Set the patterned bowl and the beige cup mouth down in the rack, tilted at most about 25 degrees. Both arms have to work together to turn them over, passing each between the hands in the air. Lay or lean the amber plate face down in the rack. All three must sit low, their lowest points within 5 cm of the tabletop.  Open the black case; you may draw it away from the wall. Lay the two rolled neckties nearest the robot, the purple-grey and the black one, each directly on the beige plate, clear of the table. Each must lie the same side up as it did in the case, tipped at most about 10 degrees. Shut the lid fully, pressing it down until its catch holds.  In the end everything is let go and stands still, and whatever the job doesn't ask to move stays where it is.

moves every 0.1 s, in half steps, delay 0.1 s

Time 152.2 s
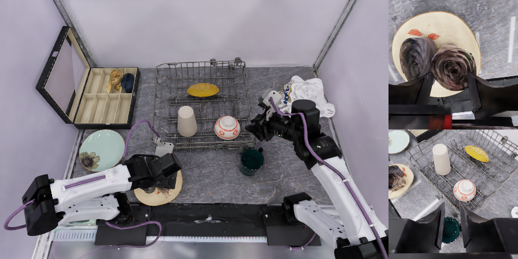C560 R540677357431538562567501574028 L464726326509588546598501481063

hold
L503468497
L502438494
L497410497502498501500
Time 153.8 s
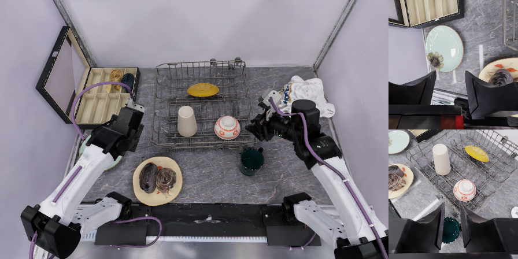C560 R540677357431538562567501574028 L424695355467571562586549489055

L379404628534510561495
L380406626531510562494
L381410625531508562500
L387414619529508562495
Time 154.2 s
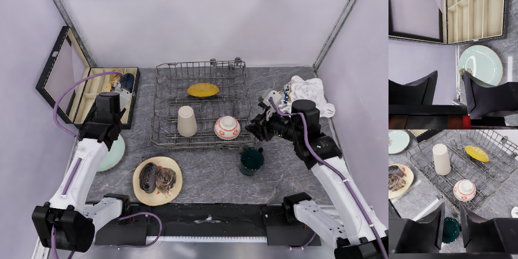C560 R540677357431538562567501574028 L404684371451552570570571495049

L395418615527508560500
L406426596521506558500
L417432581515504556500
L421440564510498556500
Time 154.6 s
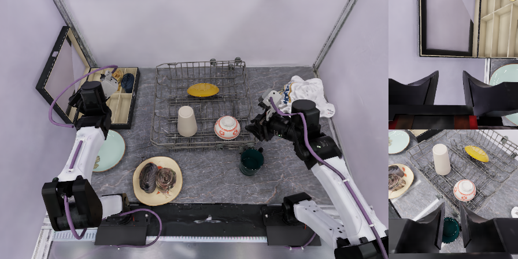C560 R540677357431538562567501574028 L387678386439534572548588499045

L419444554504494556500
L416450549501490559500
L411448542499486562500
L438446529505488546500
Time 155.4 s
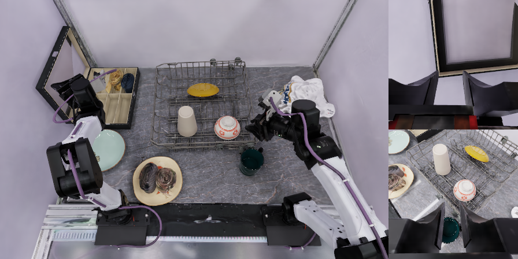C560 R540677357431538562567501574028 L368676396427514567511599491045

L498456499517498504500
L498460499516498503500
L500468500511498502500
L501476498507498501500
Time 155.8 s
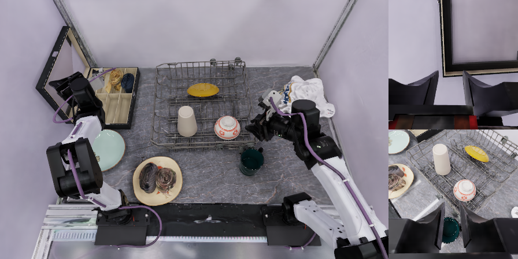C560 R540677357431538562567501574028 L368673397427509567508600495045

L501488498
L503496497
hold
L503504500
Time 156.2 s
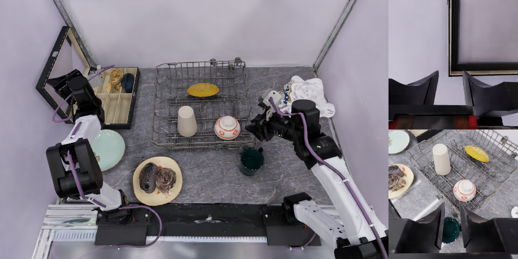C560 R540677357431538562567501574028 L367669396425506566507600499045

L502506501
L500508500
L500508500
L500508500
L502508501
L502508501
L500506500
L484508513
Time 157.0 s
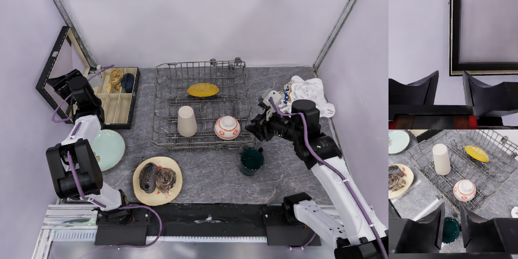C560 R540677357431538562567501574028 L367669396425506566507600499045

L466506527500502497500
L455506540
L446514551
L446526554495504493500
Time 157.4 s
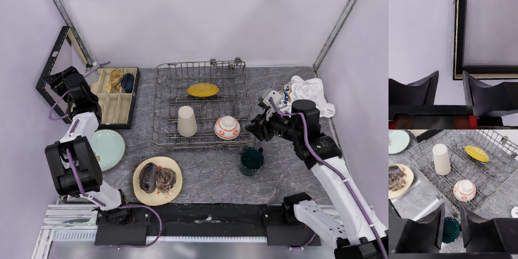C560 R540677357431538562567501574028 L364667398425505566507600501045

L450526557495506493500
L468522543497508495500
L482520530497508495500
L496524517495506496500
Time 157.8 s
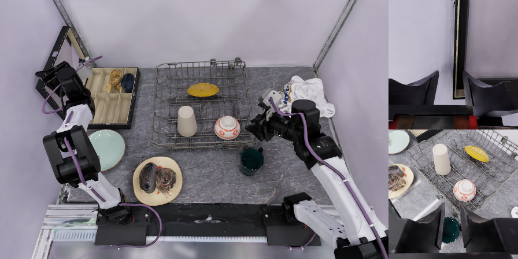C560 R540677357431538562567501574028 L356668404424506565508600501045

L497520516497506497500
L497518513497504497460
L497516513497504497460
L497516513498504499467
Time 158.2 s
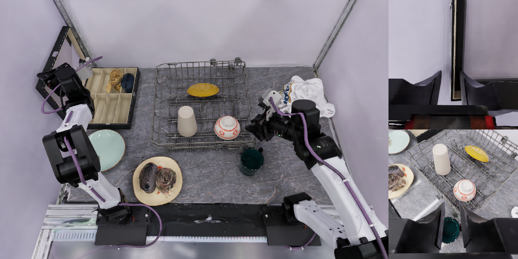C560 R540677357431538562567501574028 L356669405425508566509600499021

L499508510501504498492
L505508510501504498492
L506506508501504498493
L532508506501504511493
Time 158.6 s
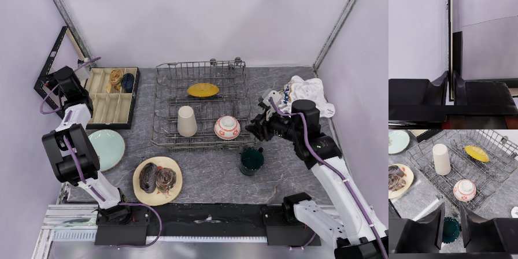C560 R540677357431538562567501574028 L354669405425508565509600498008

L560510504502504525493
L585514502503502537493
L604516502500502543493
L607524502501502538493
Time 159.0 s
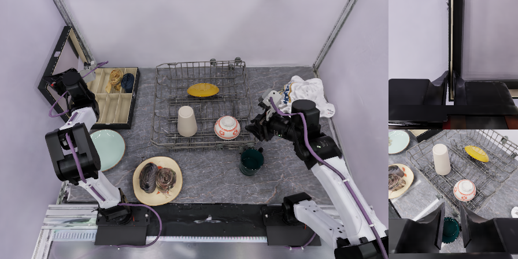C560 R540677357431538562567501574028 L360669405424499565498600499008

L604532502500502534493
L604540502504506520493
L604548502508510507493
L597552502518516489493
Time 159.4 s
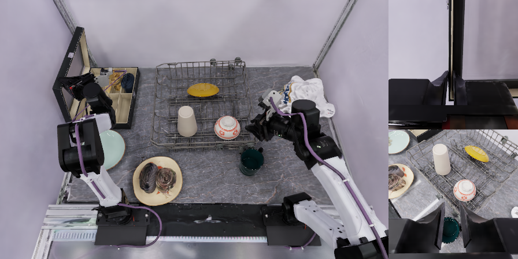C560 R540677357431538562567501574028 L372671404425484564480598501009

L588554502527524475492
L577556503531528464490
L568556504536530455489
L573566505527530447513
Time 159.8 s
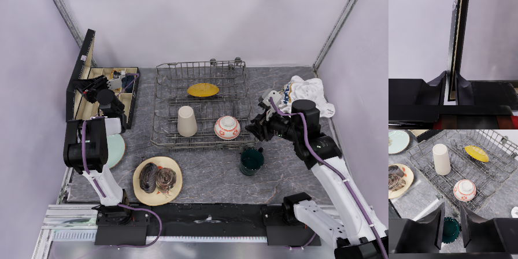C560 R540677357431538562567501574028 L383675404429481567485598511015

L578578504517530438511
L583592505500530436532
L571596498479524442525
L550598488468520448536
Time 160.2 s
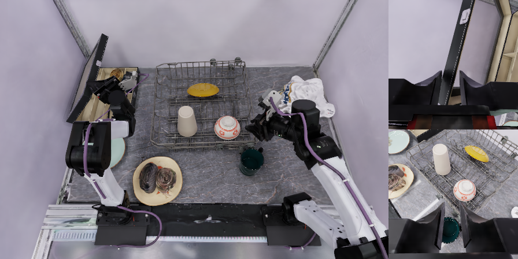C560 R540677357431538562567501574028 L397683408438491578513597522040

L541596483467518453520
L538598483466518457515
L537604485463518463500
L529598482468514470500
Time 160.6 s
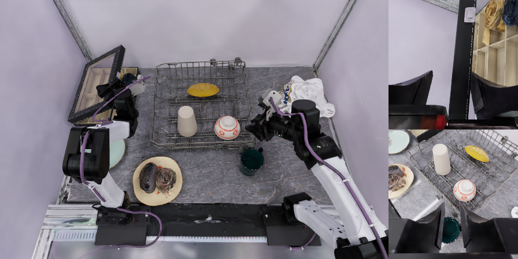C560 R540677357431538562567501574028 L404697409449517584537593504069

L523582483473510476500
L517570483482506481500
L513568485483504486500
L525552480487498481500
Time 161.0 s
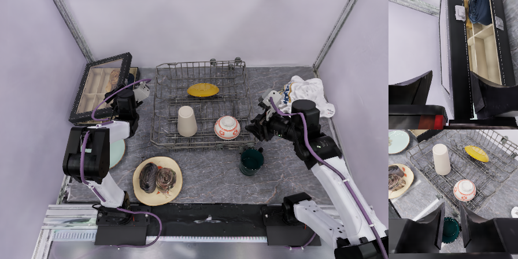C560 R540677357431538562567501574028 L409709409459534585550586490070

L539534476491492477500
L550514472497486473500
L553498475499482473500
L527480481503480481500
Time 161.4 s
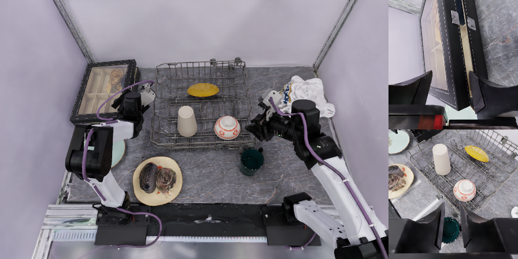C560 R540677357431538562567501574028 L417718407465544583561578484070

L502474483505482491500
L484474481503478484500
L483472480504474477500
L485468484506470466500
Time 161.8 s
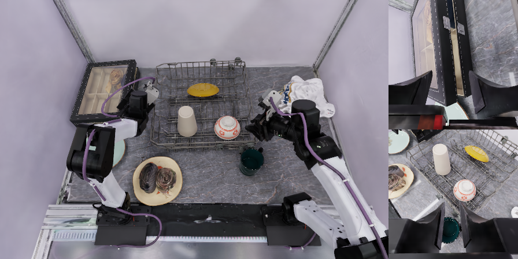C560 R540677357431538562567501574028 L422719406467548581570570487070

L486466485506468460500
L485472484505468457495
L486480483502470454495
L489490480502470454494
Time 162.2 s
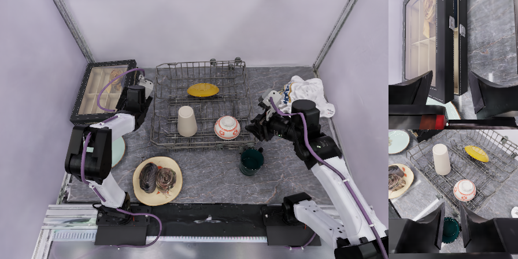C560 R540677357431538562567501574028 L423717407467553578584555498067

L492496482502472454500
L491510487503478469500
L489520491503486481500
L488538490499492492500
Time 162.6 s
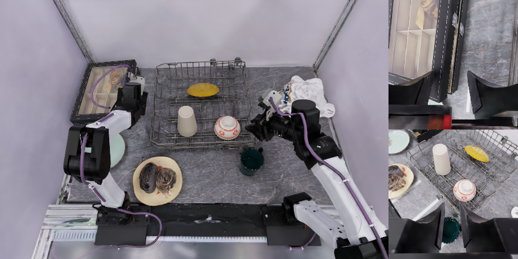C560 R540677357431538562567501574028 L423718406470558575592537508064

L487552491497494497500
L485552487494496500500
L484548481492496503500
L483538477490498505500
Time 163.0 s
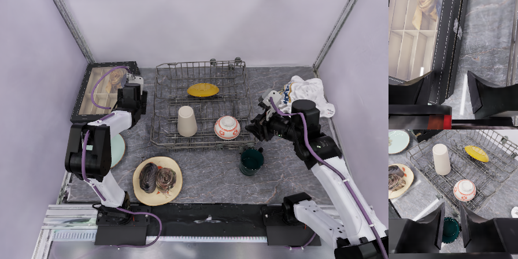C560 R540677357431538562567501574028 L423721408471558576594531511064

L482520481495496506500
L480518480495496506500
L480518480495496506500
L481518479492496506500
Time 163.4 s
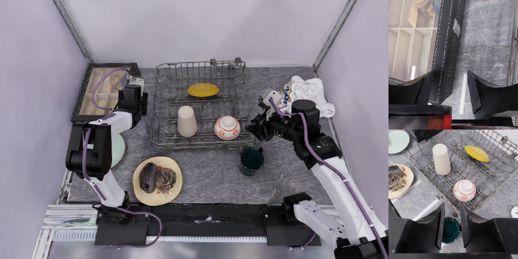C560 R540677357431538562567501574028 L423722408472558577594531511063

L483518477490498505500
L484518478490498505500
L484518478490498505500
L486518480489498504500
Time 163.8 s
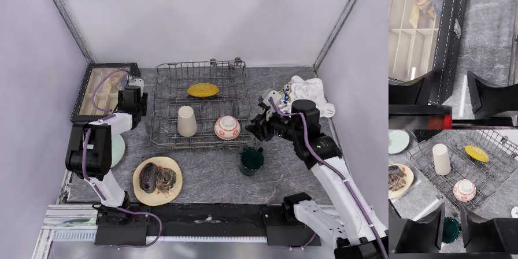C560 R540677357431538562567501574028 L423722408472556578594531512063

L487518478489496504500
L489518480487496502500
L489518480487496502500
L489518480489498504500
L489516482489498504500
L492514482489498504500
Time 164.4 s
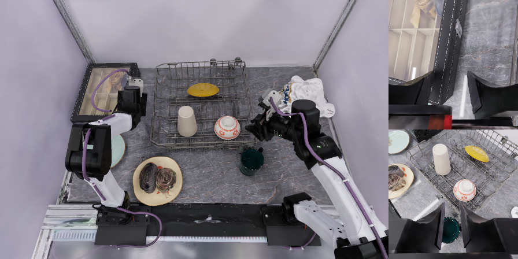C560 R540677357431538562567501574028 L423722408471556578594531512063

L495514485490498502500
L495514485490498502500
L495514485490498502500
L495514485490498502500
L496514486492498501500
L496514489493498502500
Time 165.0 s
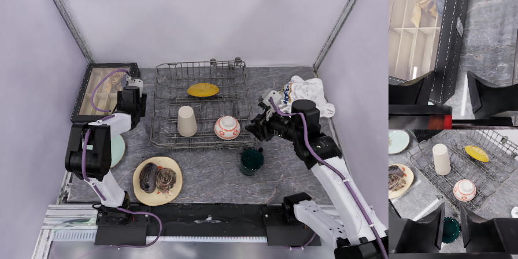C560 R540677357431538562567501574028 L422722407471557577594532512063

L498514490494498500500
L498514490494498500500
L498512490494498500500
L498514490494498500500
L498514490494498500500
L498514490494498500500
L498514490494498500500
L498514490494498500500
L498512490494498500500
L498486490494498500500
L498458490494498500500
L503432484
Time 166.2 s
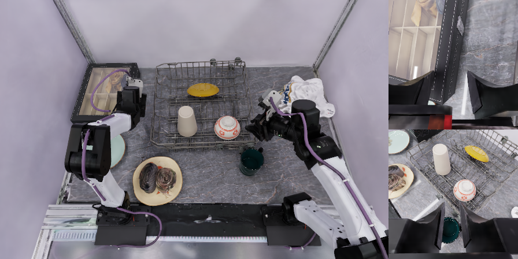C560 R540677357431538562567501574028 L421722406470558576594533511063

L512406486504496498500
L532380478520494496500
L551352478535492493500
L565332477549490492500
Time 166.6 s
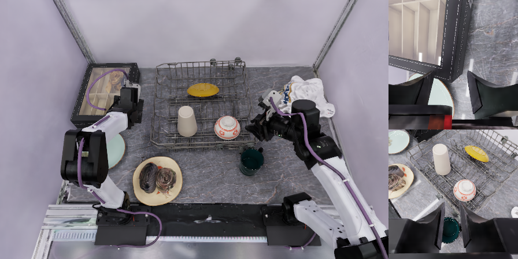C560 R540677357431538562567501574028 L419721395466569564592537509063

L577334469552490492500
L572348459550488491500
L566364451545486491500
L548394475540488490500
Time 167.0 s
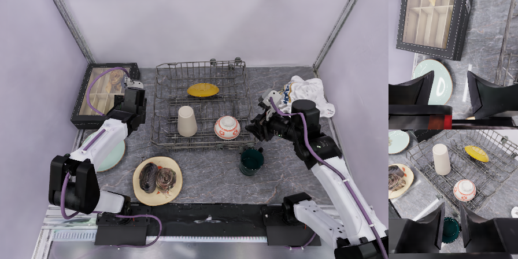C560 R540677357431538562567501574028 L426705386464562569592537515063

L533418502535490490500
L523434528533492489500
L524438539533496489500
L530434545536500486500
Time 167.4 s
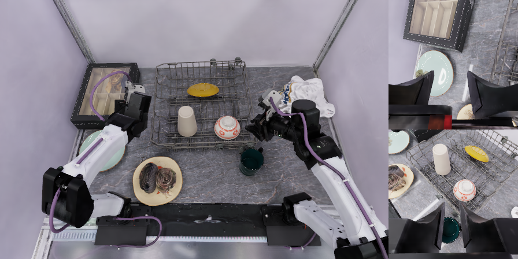C560 R540677357431538562567501574028 L429700377459560569590538520063

L532434549536502486500
L529436549536502486500
L529438546535502488500
L524450539530502489500
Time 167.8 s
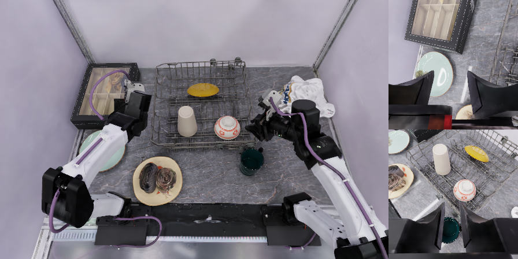C560 R540677357431538562567501574028 L429698378459558570590537522063

L516464530523500491500
L510474522517500493500
L507482517512500495500
L504490511508500497500
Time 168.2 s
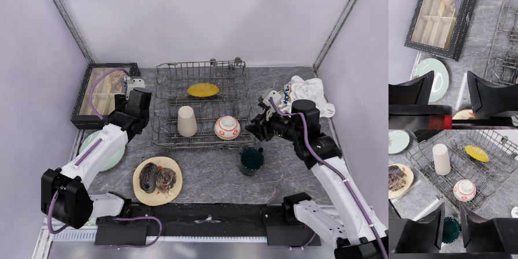C560 R540677357431538562567501574028 L432693382461552576591531525063

L502496504
L500500500
L498504499
L498508496
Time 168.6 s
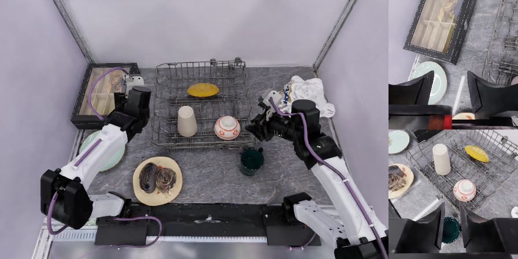C560 R540677357431538562567501574028 L433691383462550578592529527063

L498508496
L498508496
L498508496
L498508496
L498508496
L498508496
L500506497
L500506497
L500506497
L500506497
L500506497
L500506497
L500506497
L498506499
L498504499
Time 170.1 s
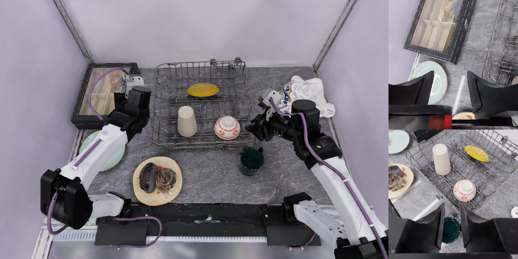C560 R540677357431538562567501574028 L433691383462550578592529527063

L500504500
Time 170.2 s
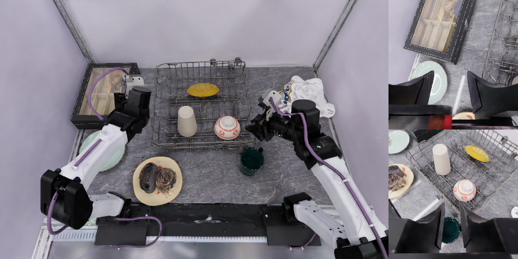C560 R540677357431538562567501574028 L433691383462550578592529527063

done
